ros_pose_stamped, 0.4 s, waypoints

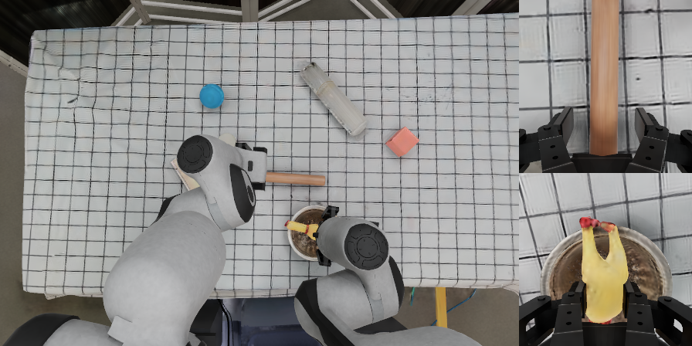R 311 -88 68, 1 5 -100, -99 16 0, 29. L 453 87 26, -2 -27 -96, -100 5 0, 56. Camera 359 60 1004, 10 0 -99, 1 -100 0
right_pose: {position: {x: 0.3113, y: -0.0883, z: 0.0675}, orientation: {x: -0.649, y: 0.760, z: 0.017, w: 0.021}}
right_gripper: {position: 0.0287}
left_pose: {position: {x: 0.4534, y: 0.0866, z: 0.0256}, orientation: {x: 0.683, y: -0.718, z: 0.091, w: 0.099}}
left_gripper: {position: 0.0557}

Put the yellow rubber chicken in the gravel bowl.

right_pose: {position: {x: 0.3115, y: -0.0884, z: 0.0681}, orientation: {x: -0.650, y: 0.760, z: 0.016, w: 0.021}}
right_gripper: {position: 0.0688}
left_pose: {position: {x: 0.4530, y: 0.0868, z: 0.0253}, orientation: {x: 0.683, y: -0.718, z: 0.092, w: 0.099}}
left_gripper: {position: 0.0158}
